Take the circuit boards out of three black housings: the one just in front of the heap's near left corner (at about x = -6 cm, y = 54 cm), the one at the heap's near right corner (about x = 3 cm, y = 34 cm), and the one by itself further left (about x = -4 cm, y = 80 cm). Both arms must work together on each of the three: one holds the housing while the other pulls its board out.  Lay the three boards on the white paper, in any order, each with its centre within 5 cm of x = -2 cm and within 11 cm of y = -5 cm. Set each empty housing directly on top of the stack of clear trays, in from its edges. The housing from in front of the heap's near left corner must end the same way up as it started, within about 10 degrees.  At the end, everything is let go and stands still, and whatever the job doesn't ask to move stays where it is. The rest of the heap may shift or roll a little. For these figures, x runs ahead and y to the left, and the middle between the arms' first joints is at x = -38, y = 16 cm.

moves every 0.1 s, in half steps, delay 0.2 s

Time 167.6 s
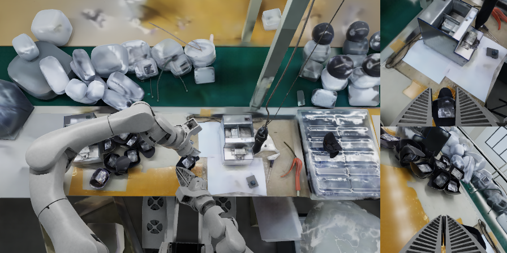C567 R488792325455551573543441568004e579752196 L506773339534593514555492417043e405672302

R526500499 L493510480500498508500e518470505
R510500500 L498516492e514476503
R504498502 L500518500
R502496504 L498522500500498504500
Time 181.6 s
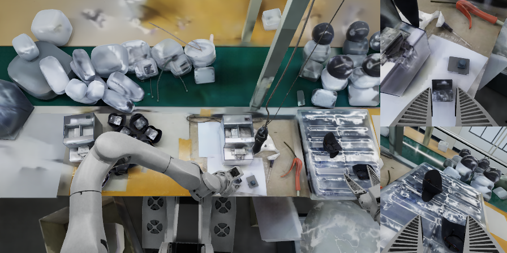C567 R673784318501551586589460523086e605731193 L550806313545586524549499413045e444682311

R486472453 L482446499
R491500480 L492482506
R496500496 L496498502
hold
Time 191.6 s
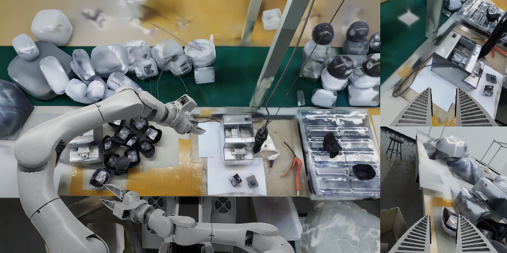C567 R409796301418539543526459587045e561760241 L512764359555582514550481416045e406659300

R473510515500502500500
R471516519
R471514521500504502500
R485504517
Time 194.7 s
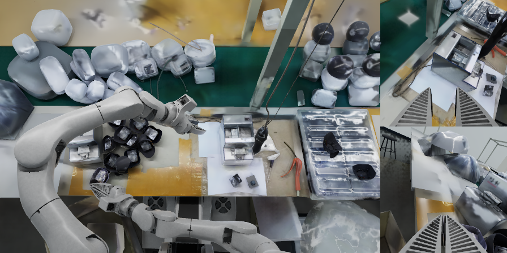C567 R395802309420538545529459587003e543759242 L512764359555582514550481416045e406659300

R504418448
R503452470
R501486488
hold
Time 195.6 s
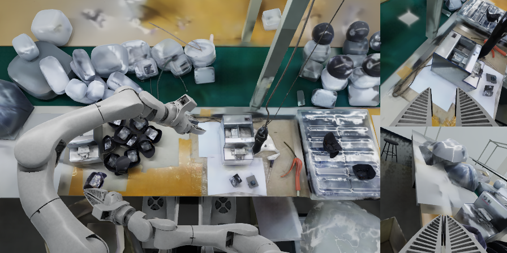C567 R395786300419538545529460587003e546759241 L512764359555582514550481416045e406659300

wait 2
R526494497500492498497
R554486494500482496497
R570486501500480494497
R574484509502482492497
R572486505502482492497
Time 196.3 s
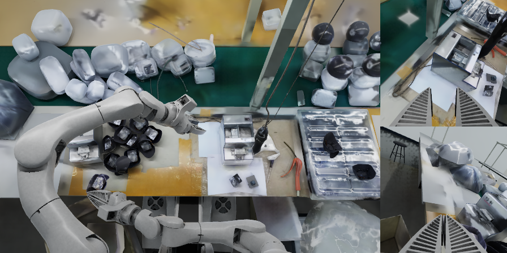C567 R401784297416540538521460589003e553759245 L512764359555582514550481416045e406659300

R572484505502482494497
R572484507500480494497
R572486509500480494497
R573490517504490496497e566476505
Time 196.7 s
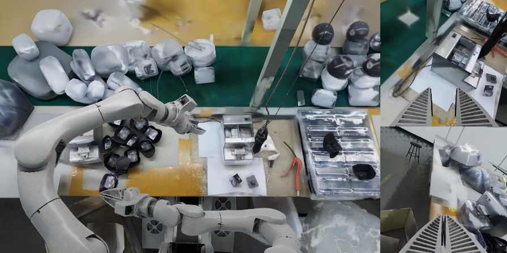C567 R415781296414544526507459591003e569755253 L512764359555582514550481416045e406659300

R573494521506500496497e557484483
R571504515504512494497
R569506521504520494497
R569510525506524496497
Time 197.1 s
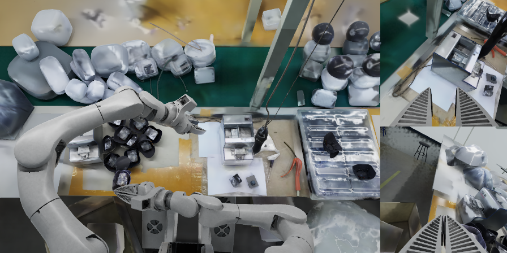C567 R429779298414546523501457590003e582750254 L512764359555582514550481416045e406659300

R569512527506524496497
R567516525504522494497
R567514527506522494497
R567512529506522494497
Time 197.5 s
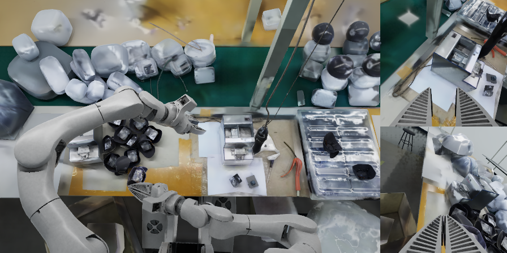C567 R442781303421547538514453587003e589749246 L512764359555582514550481416045e406659300

R567514525504522496497
R567514527506524496497e516500445
R567518525506524494497e512502443
R565520521502518494497
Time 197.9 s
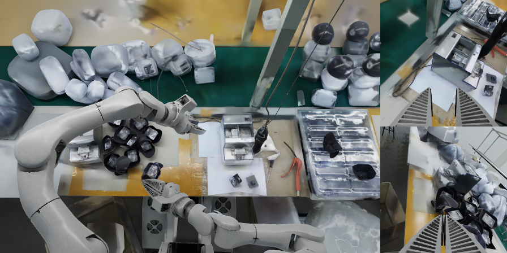C567 R456782309430548553526448582003e593749238 L512764359555582514550481416045e406659300

R565518523502516494497
R567518525504514494497 L491512474500500508500
R565520523502514494497 L484524447499498518500
R565518525502514494497 L481526433499498522500
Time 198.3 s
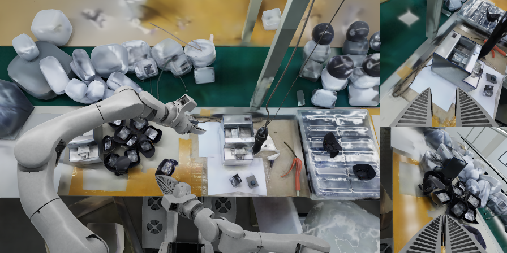C567 R469785314439548563534444576003e596748230 L511765359554583515550482416045e406659300

R565518523502514494497 L483524435499500522500
R565520523504514494497 L483524433499500520500e508500504
R563520523504514494497e513490467 L483524435499498520500e510502506
R539516512500508496497e505496478 L490518456499500512500
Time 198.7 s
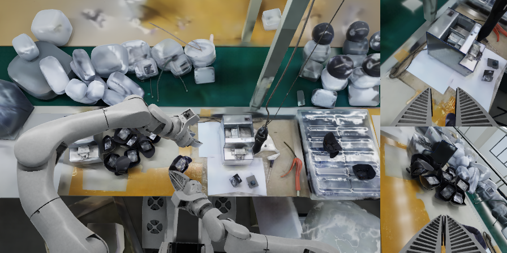C567 R482788320448549570540441570003e600745225 L507770347541590515554489417045e407657300

R532516507500506498497 L492518464499500512500
R539514514502508496497 L488520460499498514500
R541516514500508496497 L492516462501500512500
R524510509 L497508480500500508500
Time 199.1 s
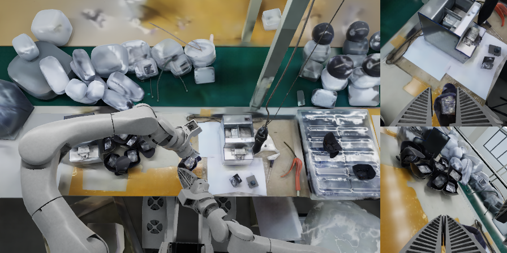C567 R490791323454549574543439566003e602743221 L505775337531594514556494418045e410657301

R510506504 L502512490
R504502504 L504518498
R504500504 L504522498
R502500504 L502518498
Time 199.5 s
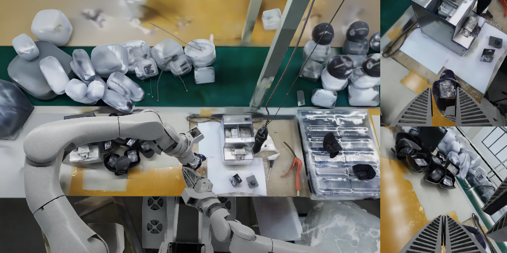C567 R494792324457550575543438566003e603742220 L504777333526595514557496418045e413656302

L500516498
L500514498
L502512498
L502510500500500502500
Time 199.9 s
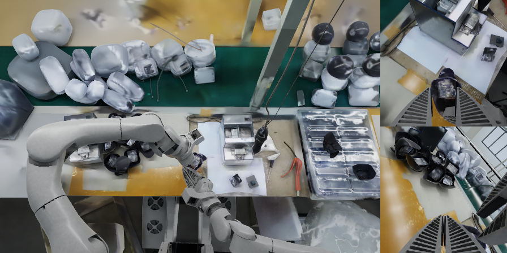C567 R495792325457550575544438566003e603742220 L504781332526595514557496418045e413658303

L500512500
L500510500e500516504
L500506500e498514502
L498504500
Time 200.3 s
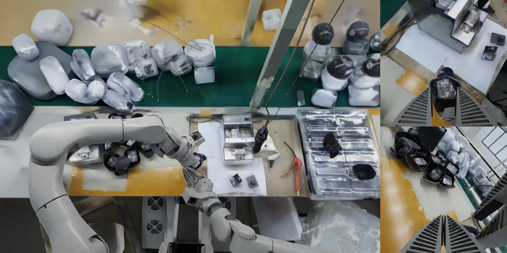C567 R495792325457550575544438566003e603742220 L505783332526596514556497418045e414659304

L496502502
L496500502
hold
hold
hold
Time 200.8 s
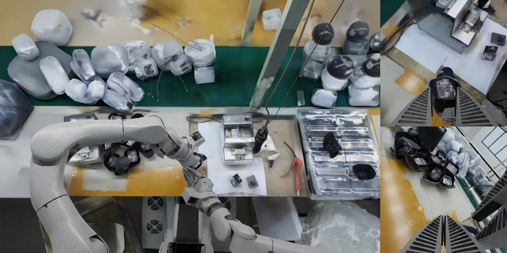C567 R495792325457550575544438565003e603742220 L505783332526596514557497418045e414661304

hold
L500514498496504498500
L500526496494508494500
L500528494492508494500
L500516494494502496500
L504512498
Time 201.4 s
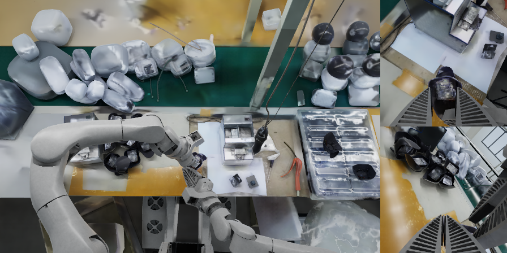C567 R495792325457550575544438565003e603742220 L505786332528595511553494416045e413663304

L506512500
L506508502
L508508500
L508508502
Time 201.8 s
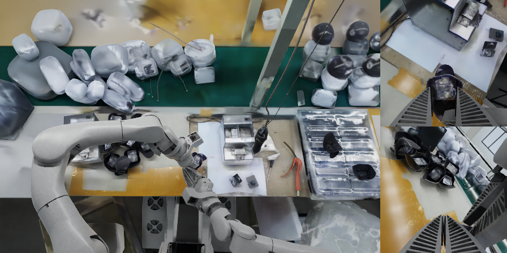C567 R495792325457550575544438566003e603742220 L505789331529595509553492416045e413665305

L508508500
L508508500
L508510502
L508510502
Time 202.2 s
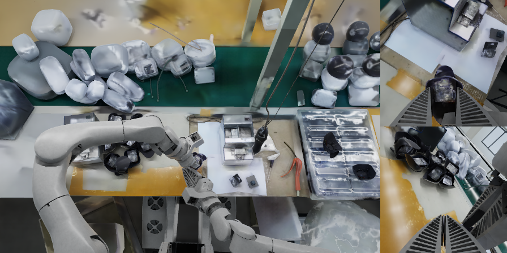C567 R495792325457550575544438566003e603742220 L505790332529595509553492416045e413666305

L506506500
L504502500
L504502500
L504502500
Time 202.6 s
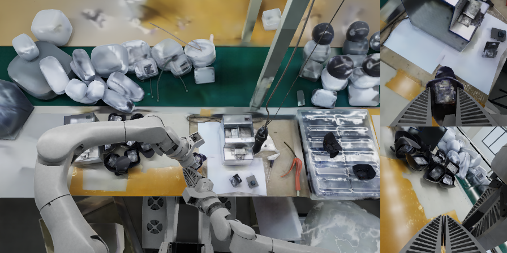C567 R495793325457550575543438566003e603742220 L506792332529595509553492416045e414667306

L504500500
L504500498
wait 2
L504500500500500500486
L504500500500500500486
L502500502500500500494
L500500502500500500495
L500500502500500500495
L500500502502500500495
L500490502502500500505
L498478502
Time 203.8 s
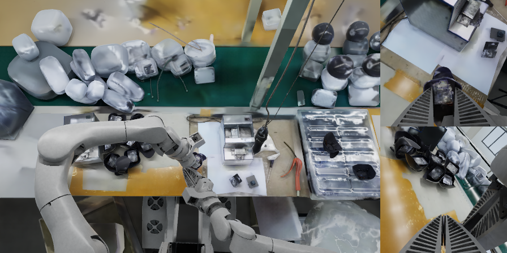C567 R495792325457550575544438566003e603742221 L506792332529595509553492415037e415667306

L496440504
R502504500 L496406508
R502504500 L496436510
R502504500 L498476508e492496496
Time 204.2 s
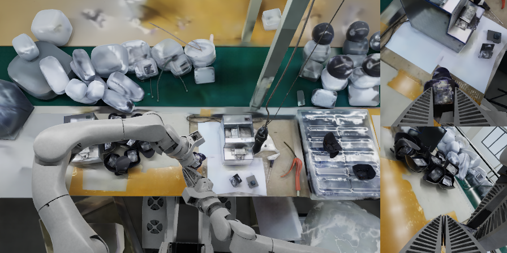C567 R495792325457550575544438565003e603742221 L506784331529595508553491415037e413664305

R502504500 L500496498e496508500
R502504500 L498502494
L498502496
L500500496
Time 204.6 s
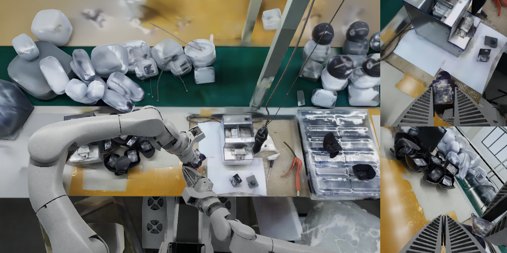C567 R495792325457550575544438565003e603742221 L506779333529595510552493415037e412660303

hold
hold
hold
hold
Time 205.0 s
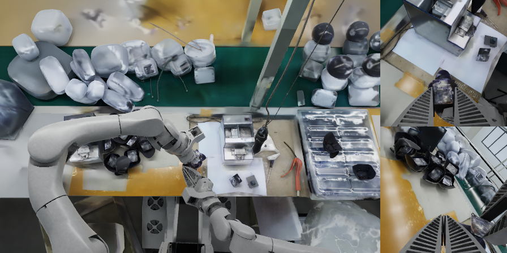C567 R495792325457550575544438565003e603742220 L506779333529595509553492415037e412660303

R521490483502506500497
R543478466504510500497
R554476460506512500497
R556480459504510502497
R559482467502512502497
R563486471500514502497
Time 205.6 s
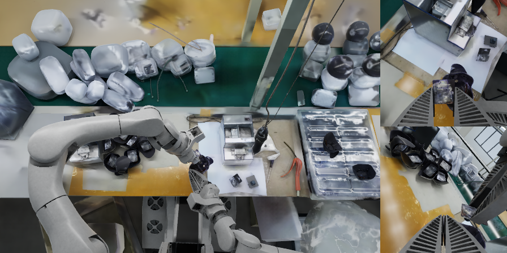C567 R503788320462546580548436560003e607737214 L506779333529595509553492415037e412660303

R565488477500514504497
R565490481500512502497e531440471
R565492483500512502497e527440473
R563502475498512504497
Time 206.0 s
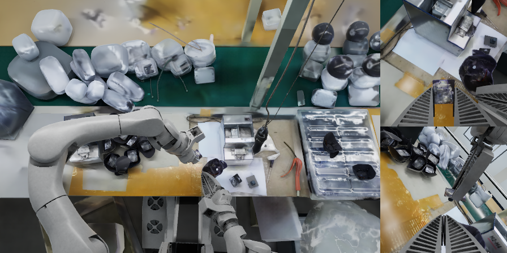C567 R517783317470544585555435553003e614726208 L506779333529595509553492415037e412660303

R563504479498510504497
R565502487500508502497e535410526
R568502491500506502497e520416495 L521506485506498496500
R565516479496504504497 L543510470512498493500
